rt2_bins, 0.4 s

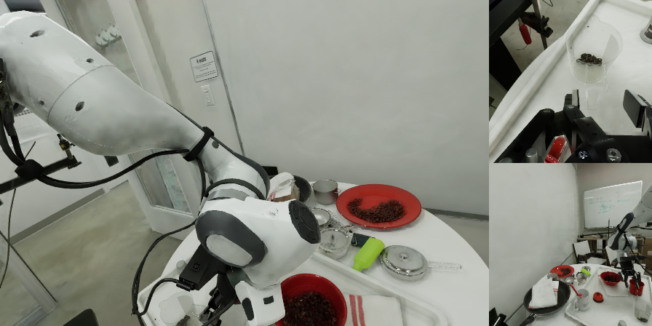R 398 -55 114, -34 62 -70, 88 48 0, 47. Camera 297 -453 578, 55 74 -38, 72 -65 -24

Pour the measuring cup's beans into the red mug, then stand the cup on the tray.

0 118 144 109 128 128 126 110
